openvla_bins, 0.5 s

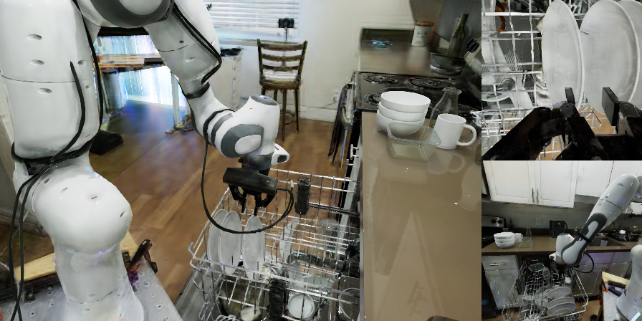R 27 145 926, -9 85 52, -95 -22 21, 35. Camera 488, 1 -87 -49

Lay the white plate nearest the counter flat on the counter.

125 154 144 128 128 128 90
